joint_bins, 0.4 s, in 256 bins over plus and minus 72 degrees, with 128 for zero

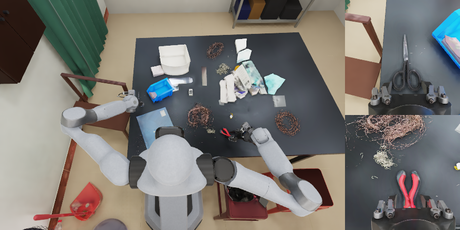R joints -138 23 82 114 40 -29 -41, 306 -408 16, 39 32 -86, 64 -77 0, 52. L joints -35 -41 94 -95 -133 17 -42, 585 249 11, 47 1 -88, 1 -100 0, 64. Camera -142 -8 1231, 46 -1 -89, -4 -100 -1

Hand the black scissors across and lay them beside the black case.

128 131 143 136 128 115 118 146 118 136 127 116 123 133 119 66
